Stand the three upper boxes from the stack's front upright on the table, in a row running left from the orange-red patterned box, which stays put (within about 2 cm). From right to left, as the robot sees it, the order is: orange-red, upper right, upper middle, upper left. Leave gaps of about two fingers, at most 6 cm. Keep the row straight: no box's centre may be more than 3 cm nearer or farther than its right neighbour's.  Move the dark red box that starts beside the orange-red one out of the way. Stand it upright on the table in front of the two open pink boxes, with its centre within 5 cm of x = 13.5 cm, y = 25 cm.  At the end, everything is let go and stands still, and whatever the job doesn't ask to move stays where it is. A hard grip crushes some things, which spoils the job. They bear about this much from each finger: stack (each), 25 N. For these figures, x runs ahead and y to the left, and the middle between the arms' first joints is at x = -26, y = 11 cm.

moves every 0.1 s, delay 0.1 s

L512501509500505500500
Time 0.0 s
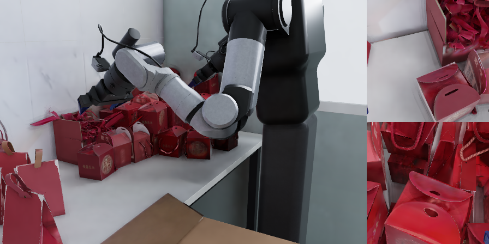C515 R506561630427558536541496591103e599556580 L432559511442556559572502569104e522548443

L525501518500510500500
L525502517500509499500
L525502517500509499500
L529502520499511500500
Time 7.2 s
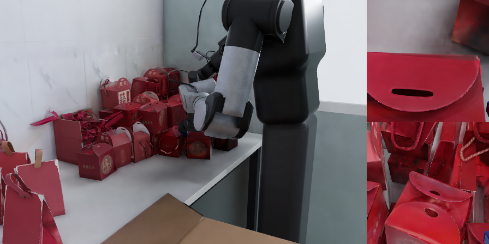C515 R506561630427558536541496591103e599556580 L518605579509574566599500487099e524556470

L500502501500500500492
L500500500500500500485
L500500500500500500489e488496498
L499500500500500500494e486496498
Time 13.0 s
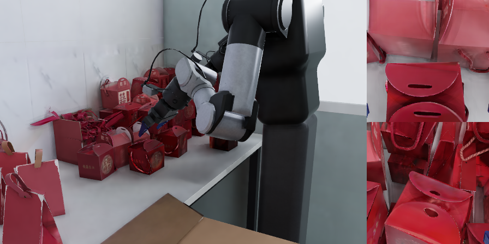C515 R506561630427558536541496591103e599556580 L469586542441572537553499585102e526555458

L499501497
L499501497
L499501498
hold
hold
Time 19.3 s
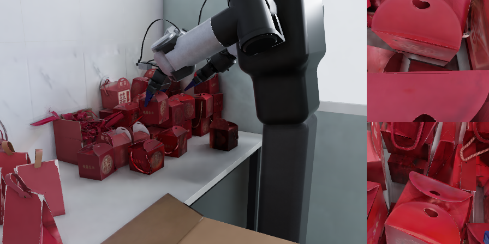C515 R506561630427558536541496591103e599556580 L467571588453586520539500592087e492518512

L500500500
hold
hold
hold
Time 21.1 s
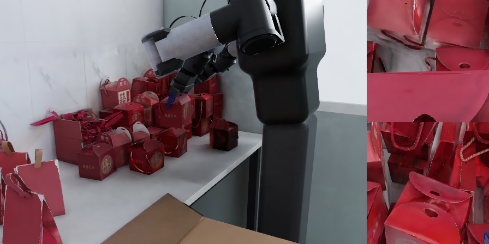C515 R506561630427558536541496591103e606554589 L490569566453586521541499591087e483514500

Re508494514 L508508472e490493482
L510511465499503500500e488490479
L506505479500503500500
R499500497500502500500 L504509480500503500500
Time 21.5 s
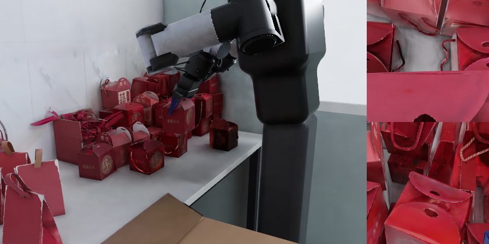C515 R506561630427558536541496591103e606553591 L493572556454586522543500590087e479511493

R498500495500504500500 L502515473500503500500e491492478
R496499493499504500500 L503519467499503499500e490488475
R496499495e497498507 L501510480
R496499495500503500500e498497509 L500513482500503500500
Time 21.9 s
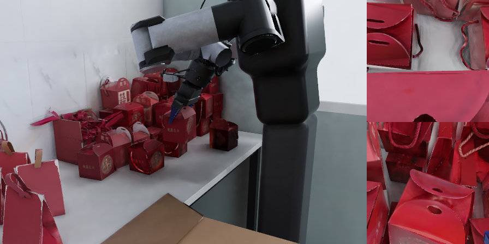C515 R505561628429559539546497589103e604554590 L493578545454586523546500589087e477509484

R497499495501504500500 L497519477500503500500
R496499492500503500500 L498524469499503500500e496496473
R497499495 L500515481e497492486
R496498494499503500500 L499518484499502500500
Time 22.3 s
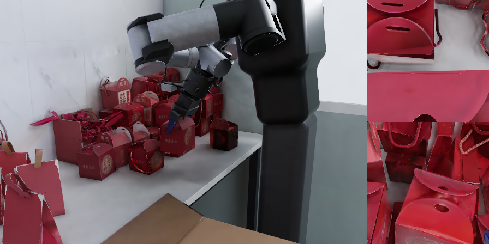C515 R504562626431559542550496587103e602554590 L492585536455586525549500587087e476509476

R496499493499505500500e492498507 L497525485500503500500
R495499491500503500500e493497510 L497530479
R496500491500504499500 L498530485
R494501487499505499500 L499532490499501500500
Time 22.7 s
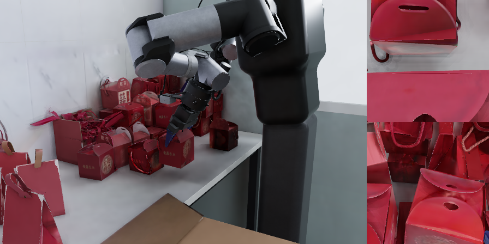C515 R503561623435560546556497583103e598553591 L490596531455585527551499586087e477511470

R492501484499503499500 L500526494
R493501485499502499500e488497507 L501519496e506514493
R494501487499500499500e491495511 L501510499500500500514e505510494
R495501489499499499500 L501504500500500499510
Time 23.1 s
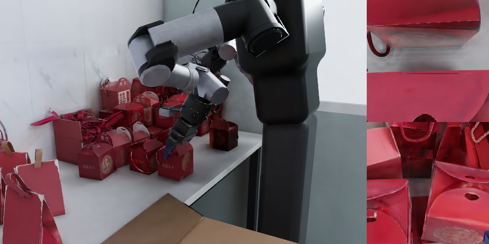C515 R501562616437562547558498581103e593554589 L490604528456586526552500586091e478516468

R495502489 L500500502501500500505
R495501489499500499500
R496501490e493496509 L498490501
R496500491499499499500e494495511 L496480503
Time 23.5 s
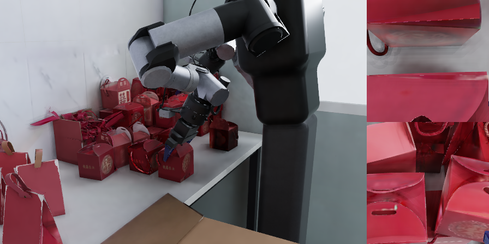C515 R499563612438564545558499581103e590553589 L490604529456586527551500586097e478515467

R497501493 L490471509502501502500
R497500495 L486468510502501503500
R498501496 L487473509502500503500
R499501496499500500500e497496509 L484473507502501503506e498488491
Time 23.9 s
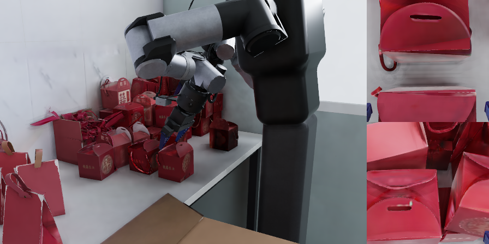C515 R498563609438565544557499582103e588552591 L486593531454584528552500586097e476509466

R499501496e497495511 L480472503502502504506e498484484
R499499499 L480474502503501504500
R499500498 L479476499503502503500
R499501498500500499500 L475475496503502504500
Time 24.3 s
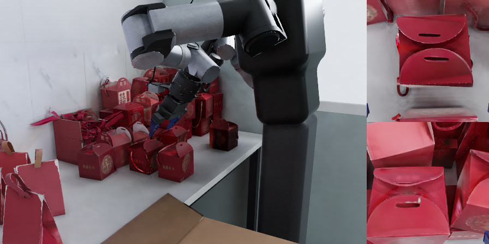C515 R497563607438566543557499582103e587552592 L476581532450581532554500584102e476501460

R499501498 L475477495503502505500
R499500499 L476478495503503504500
R499500499e498496509 L476479494503502504500
R499500499499500500500e498495510 L479482494503502504500e508487477
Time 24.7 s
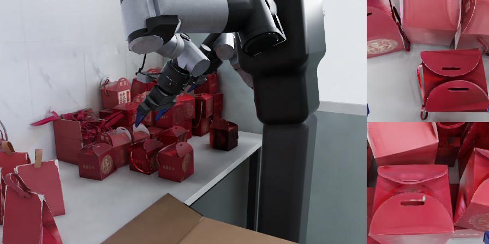C515 R497563605438567542556500583103e586551593 L465572529446576536556500583102e477492450

L485487497503502503500e507492482
R500500502 L488491496
R500500502 L489492496501501502500
R501500502 L489492497501501502500
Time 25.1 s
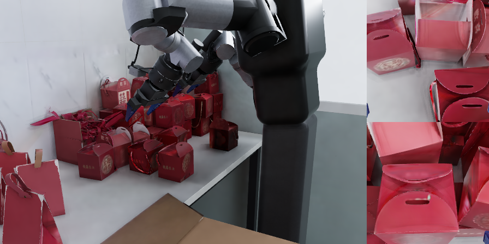C515 R496563605438567541556500583103e585550594 L460568527445573539558500582102e480487444

R501500502 L492494498501501502500
Re499496508 L493494499
Re499496509 L495496499
R500500500 L494496499501501501500
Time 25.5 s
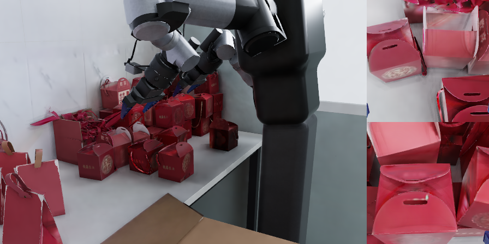C515 R496563605438567542556500583103e585550595 L457566526444572540558500581102e481485441

L494496499
L495496498501501501500
L496497499
L498498499
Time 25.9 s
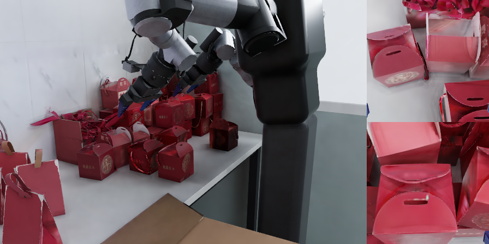C515 R496563605438567542556500583103e585550596 L455565526444571542559499581102e482484439

hold
hold
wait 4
R494503501498500496500
R488506502495500492500
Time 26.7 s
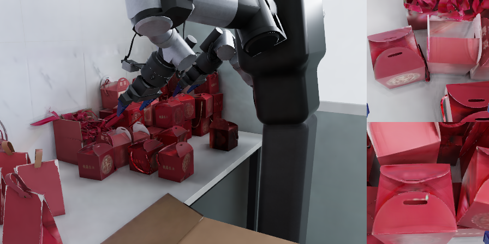C515 R496564605440569541556500583103e583549596 L455564526444571542559499580102e482483439

R485508505494501492500
R486512506494501492500
R485520509497500495500e490490512
R483525512e500493514
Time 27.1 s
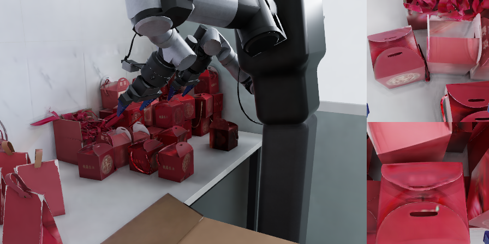C515 R489570607447577535556501583103e576546597 L455564526444571542559499580102e482483439

R486525513
R487522510
R489518508
R491515507
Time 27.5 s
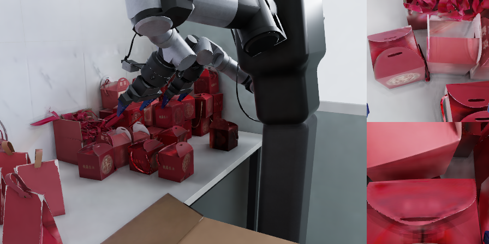C515 R484578611448578535556500583103e576545600 L455564526444571542559499580102e482483439

R495508503500500500492e498496506
R499503501500500500492e499495508
R499500501500500500485
R499500500500500500485
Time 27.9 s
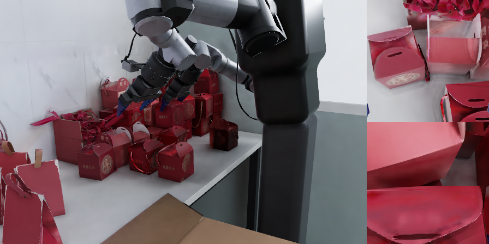C515 R482581612448578535556500583091e576544601 L455564526444571542559499580102e482483439

R500500500500500500490
R500500500500500500494
R500494499500500500494
R501488499500500500494
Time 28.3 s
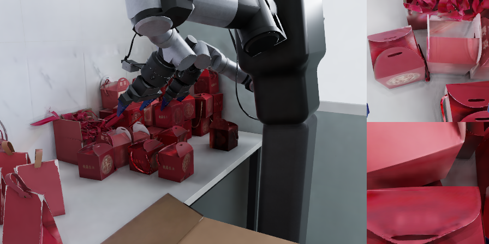C515 R483580612449578535556499583087e575543602 L455564526444571542559499580102e482483439

R503476497500500501504e494491509
R506467496e492489511
R502477497
R499492499
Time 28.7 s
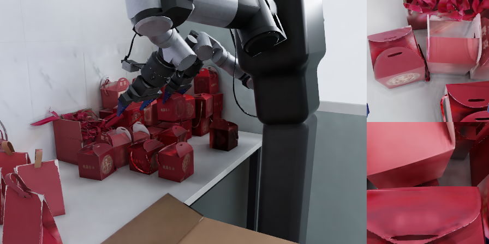C515 R484571610448578535556500583087e574541604 L455564526444571542559499580102e482483439

hold
hold
R504498490500493500500
R508497479500486500500
R511496472500483500500
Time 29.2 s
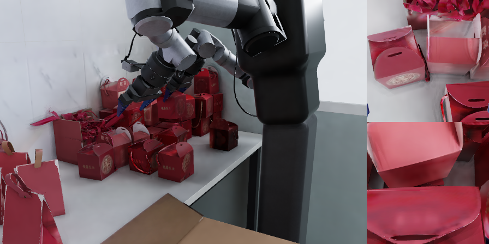C515 R486570606445578530547500588087e576540606 L455564526444571542559499580102e482483439

R512496470500481500500
R512496469500480500500e516495515
R513496470500481500500e515492516
R513496470501481501500
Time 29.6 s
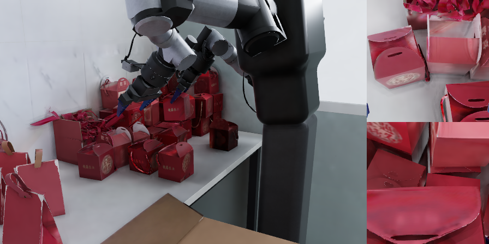C515 R490569595440578515524500597087e581540609 L455564526444571542559499580102e482483439

R512497469500481501500
R513499469499480500500
R512499471500480500500e509492512
R512500472500481500500e508491512
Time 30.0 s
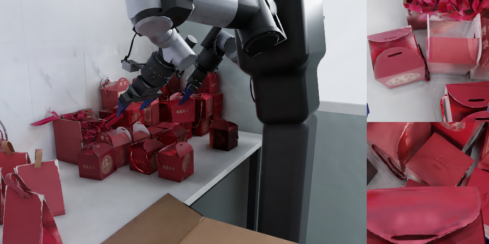C515 R496568580438578494491500600087e586538614 L455564526444571542559499580102e482483439

R511501471500481500500
R511503472500481501500
R511506473500481501500
R511510474500481500500
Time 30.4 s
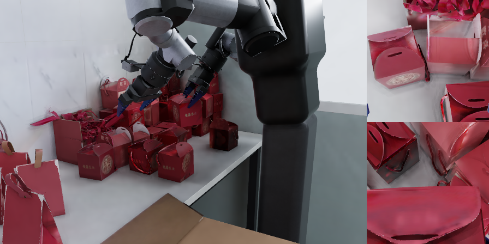C515 R500569569441578479466500594087e588536616 L455564526444571542559499580102e482483439

R510512475500481499500
R509517478500481499500
R507519479500481500500
R507525482500482499500
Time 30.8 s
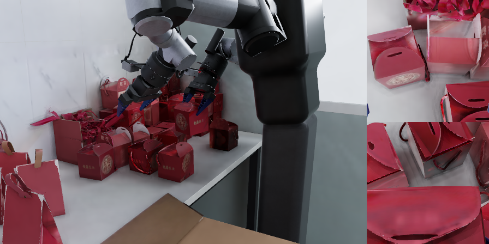C515 R504575558450578462439499579087e590536617 L455564526444571542559499580102e482483439

R507530483500482499500
R503519491500490500500
R502520493500493500500
R502528490500489500500
